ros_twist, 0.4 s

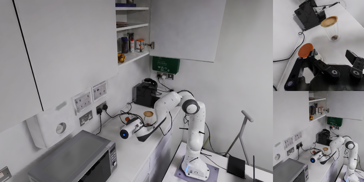R 494 55 145, 23 -88 -41, -90 -4 -43, 88. Camera -147 1131 1071, 46 -77 -43, -86 -51 0

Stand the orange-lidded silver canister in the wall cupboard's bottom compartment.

twist: {linear: {x: 0.050, y: 0.005, z: -0.038}, angular: {x: -0.45, y: 0.25, z: 0.47}}
gripper: {position: 0.088}
